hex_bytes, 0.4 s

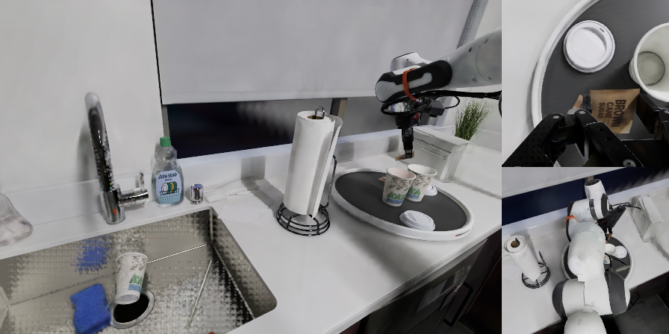R 599 288 845, 31 95 -6, -49 11 -87, 47. Camera 450, 2 40 92, 100 -5 0

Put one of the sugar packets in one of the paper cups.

85682577D82B89E76F6F5
